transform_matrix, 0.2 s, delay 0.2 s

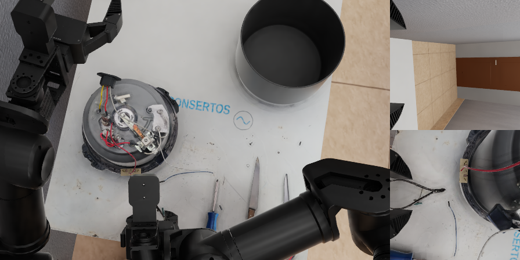R 217 84 73, 30 10 -95, 20 -98 -4, 44. L 581 231 290, 95 -14 -26, -15 -99 0, 94. Camera 206 -1 1023, 21 3 -98, 15 -99 0
right matrix: 0.932 0.198 0.304 0.217 0.176 -0.979 0.099 0.084 0.317 -0.039 -0.948 0.073; gripper: 0.044
left matrix: 0.258 -0.148 0.955 0.581 -0.042 -0.989 -0.141 0.231 0.965 -0.004 -0.262 0.290; gripper: 0.094

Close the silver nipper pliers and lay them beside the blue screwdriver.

right matrix: 0.959 -0.086 0.272 0.217 -0.089 -0.996 -0.002 0.051 0.271 -0.022 -0.962 0.074; gripper: 0.000
